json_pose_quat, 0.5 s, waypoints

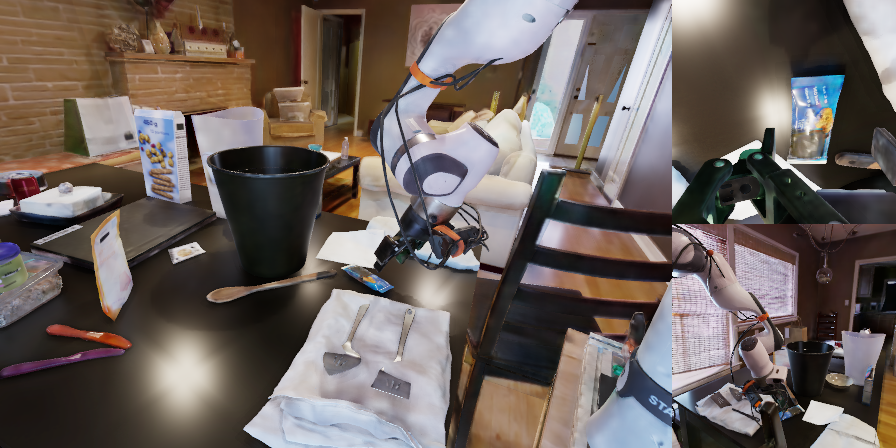R 467 -143 73, 43 -2 -90, 22 97 8, 73. Camera 157 500 479, 53 -74 -41, -80 -60 4
{"arm": {"position": [0.467, -0.143, 0.073], "rotation": [0.220, 0.116, 0.969, 0.014], "gripper": 0.073}}

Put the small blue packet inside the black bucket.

{"arm": {"position": [0.494, -0.144, 0.017], "rotation": [0.175, 0.115, 0.978, 0.017], "gripper": 0.072}}
